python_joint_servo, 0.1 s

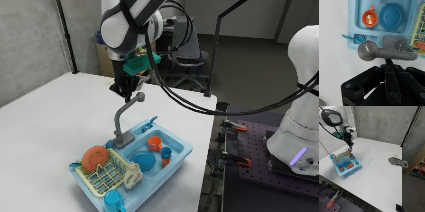R joints 48 27 -46 -119 26 133 6, 581 42 270, -1 1 -100, 32 95 0, 0. Camera 289 549 640, 26 -78 -57, -95 -32 0
arm.servo_j([0.841, 0.464, -0.803, -2.069, 0.451, 2.324, 0.109])
arm.gripper.move(0.000)

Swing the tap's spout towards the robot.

arm.servo_j([0.949, 0.391, -0.848, -2.186, 0.408, 2.395, 0.190])
